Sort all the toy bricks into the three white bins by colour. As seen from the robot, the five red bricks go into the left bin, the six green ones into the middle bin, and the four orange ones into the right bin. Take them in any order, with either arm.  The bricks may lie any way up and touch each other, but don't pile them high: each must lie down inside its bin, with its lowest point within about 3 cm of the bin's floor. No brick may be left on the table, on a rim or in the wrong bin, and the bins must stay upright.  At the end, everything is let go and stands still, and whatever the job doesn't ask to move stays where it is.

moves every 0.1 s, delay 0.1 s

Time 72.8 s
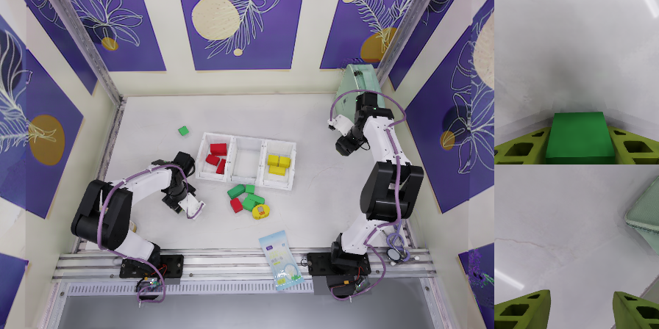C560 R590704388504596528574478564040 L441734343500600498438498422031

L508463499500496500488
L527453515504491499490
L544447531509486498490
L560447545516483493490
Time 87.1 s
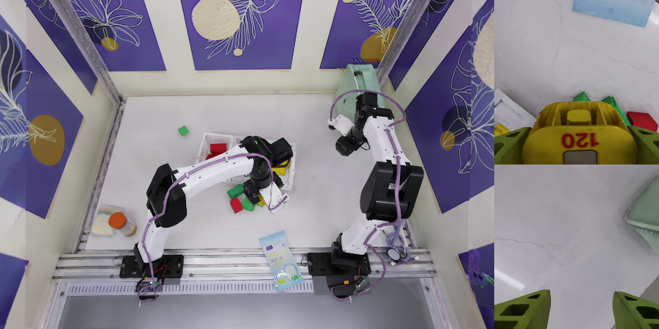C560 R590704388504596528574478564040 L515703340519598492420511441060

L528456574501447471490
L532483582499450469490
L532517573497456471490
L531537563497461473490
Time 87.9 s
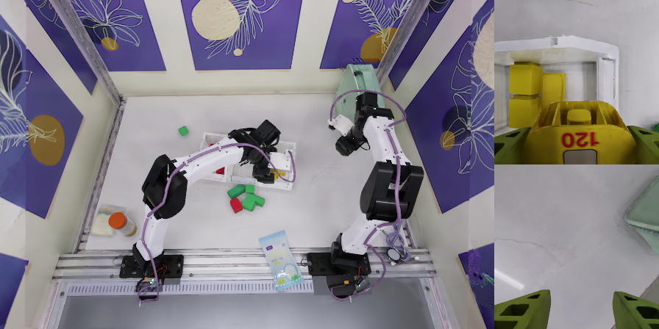C560 R590704388504596528574478564040 L523711366545589511486519403060

L510483515505495492490
L508484513505496493490
L507484512504497494490
L506485512504497494490
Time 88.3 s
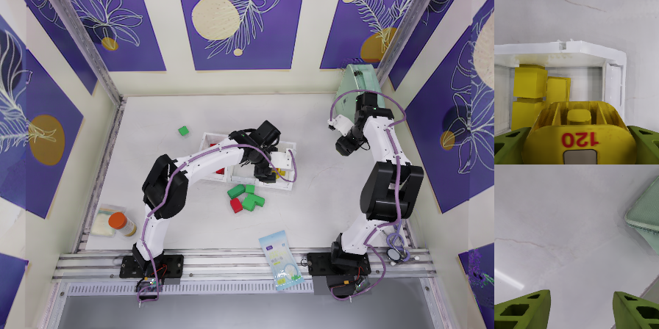C560 R590704388504596528574478564040 L525711367547587513489520403060

L505486510504497495490
L503487509503498496490
L501489507503498497490
L500491505502499498490
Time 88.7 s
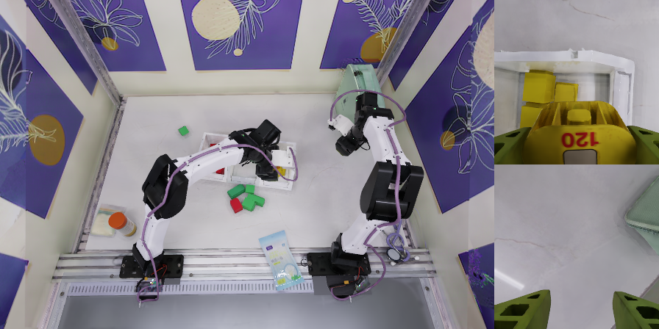C560 R590704388504596528574478564040 L526710368550586515491522403060

L500491503
L500492501
L500492501
L500493501
L500493501
L500493501
L500493501
L500493501
L500493500
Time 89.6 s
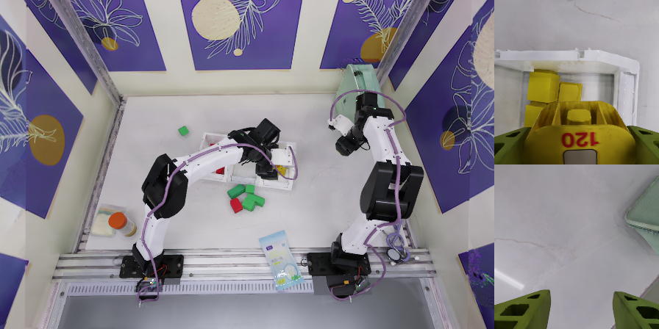C560 R590704388504596528574478564040 L526709369550585516493523403060

L500495500
L499498499
hold
L499503499
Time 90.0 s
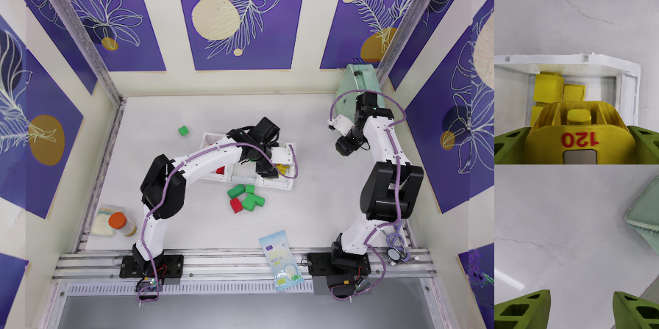C560 R590704388504596528574478564040 L527707370551584517493524403060

L499503499
L499503499
L499503499
L499503499
L499503499
L499503499
L499503499
L501510506501500500490
L503517512502499499490
L507528511501500499490
L511540508
L508547503498501502490
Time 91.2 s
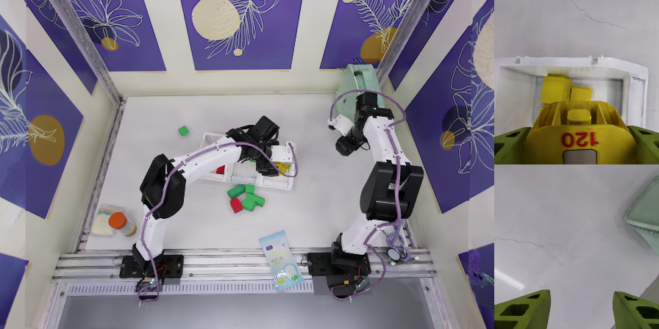C560 R590704388504596528574478564040 L527706372554582519494527404060

L504551500496501504490
L502545498496501505490
L502537497497501504490
L502531498497501503490
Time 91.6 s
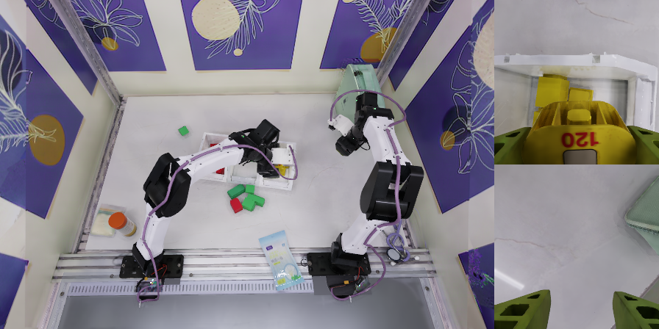C560 R590704388504596528574478564040 L528711373553583519494526404060

L502531498497501503490
L502531497497501503490
L502531497497501503490
L501529497497501503519
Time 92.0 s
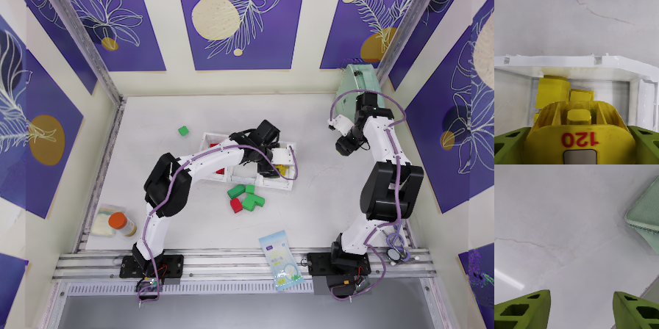C560 R590704388504596528574478564040 L529712373553582519494526404060

L500520498498500503519
L501507499500500501513
L502498501
L495471499502500498500
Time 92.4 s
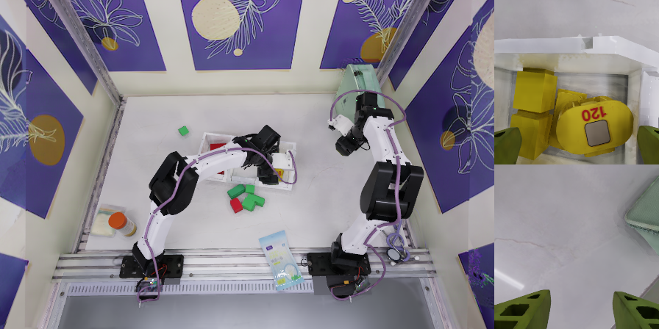C560 R590704388504596528574478564040 L528720372550585517493523403077

L487446496
L468444494500499501500
L453443491499498503500
L428451498498490507500
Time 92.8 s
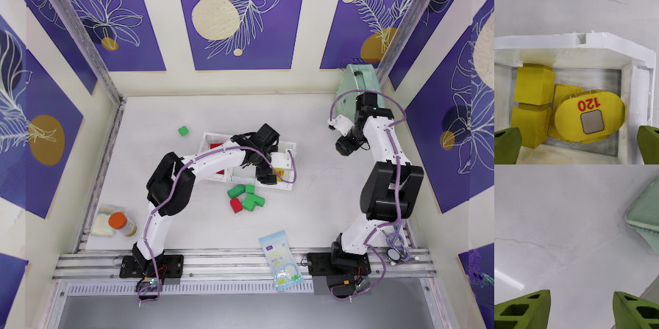C560 R590704388504596528574478564040 L525715371549585516493523403077

L407469500495483512500
L398490500491477517500
L397501501491475520500
L401501501492474520500
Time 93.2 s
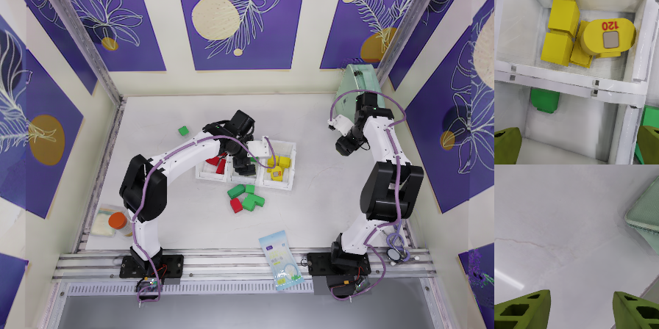C560 R590704388504596528574478564040 L505706375543588521504521402077

L403497500494475519500
L407488500497477516500
L410482500499479513500
L429481497500484509500
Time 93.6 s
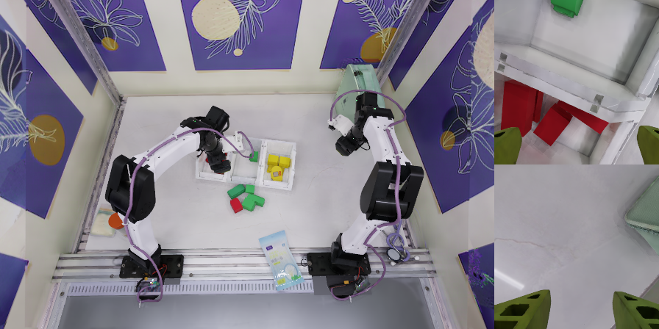C560 R590704388504596528574478564040 L475709380520595524526518405077

L447483494500489506500
L469487489499494505500
L482489487498497504500
L487489486498499504500
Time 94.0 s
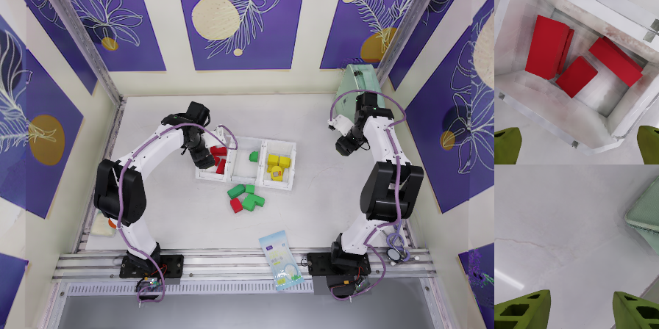C560 R590704388504596528574478564040 L462707383514595527537520409077

L488489487499499503500
L488489487499499503500
L488489487499499503500
L489489489499499503500
